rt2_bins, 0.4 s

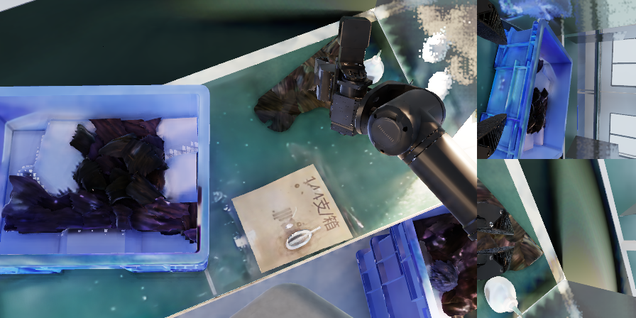R 586 -381 54, 64 -29 -71, -43 -90 -2, 16. L 259 232 190, 95 -12 -29, -12 -99 3, 92. Camera 134 2 1101, 30 -12 -95, -38 -93 0

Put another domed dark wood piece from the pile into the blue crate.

0 130 125 113 122 118 183 216 128 128 128 128 128 128 0
